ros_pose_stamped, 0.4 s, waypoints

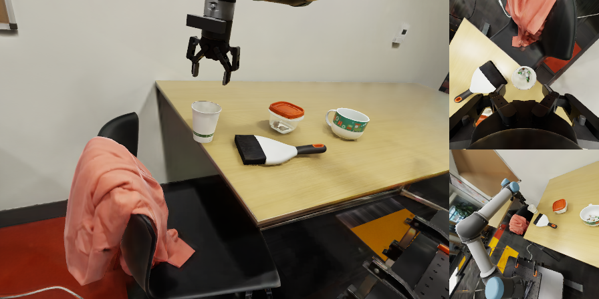R 769 58 195, -1 0 -100, 89 46 -1, 85. Camera 191 536 421, 60 -61 -51, -63 -76 16
pose: {position: {x: 0.7689, y: 0.0579, z: 0.1949}, orientation: {x: -0.521, y: -0.853, z: 0.002, w: 0.004}}
gripper: {position: 0.0848}

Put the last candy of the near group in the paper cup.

pose: {position: {x: 0.7695, y: 0.0579, z: 0.1993}, orientation: {x: -0.521, y: -0.853, z: 0.000, w: 0.002}}
gripper: {position: 0.0850}
